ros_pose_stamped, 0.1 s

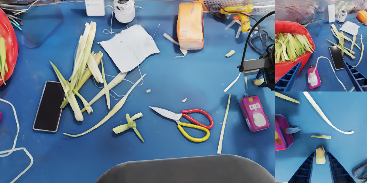R 426 -434 12, 0 0 -100, 100 0 0, 31. L 334 413 245, 74 -31 -60, -37 -93 3, 101. Camera 134 3 779, 35 -3 -94, -7 -100 0
right_pose: {position: {x: 0.4256, y: -0.4343, z: 0.0123}, orientation: {x: -0.708, y: -0.706, z: -0.001, w: 0.000}}
right_gripper: {position: 0.0306}
left_pose: {position: {x: 0.3338, y: 0.4128, z: 0.2448}, orientation: {x: 0.879, y: -0.163, z: 0.438, w: 0.096}}
left_gripper: {position: 0.1010}

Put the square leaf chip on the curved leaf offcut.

right_pose: {position: {x: 0.4253, y: -0.4357, z: 0.0159}, orientation: {x: -0.709, y: -0.705, z: 0.000, w: -0.001}}
right_gripper: {position: 0.0318}
